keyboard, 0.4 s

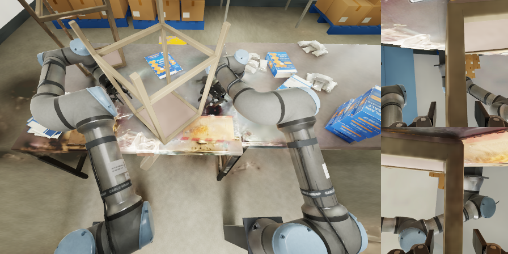R 73 650 544, -71 5 -71, 71 9 -70, 50. L -323 631 542, 71 23 -67, 70 -9 71, 49. Camera 1428, 1 86 52, 100 -1 0

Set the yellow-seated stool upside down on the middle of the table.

R> d9 r17 w9 e1 z37 L> a14 r8 w9 i2 q3 j1 z38
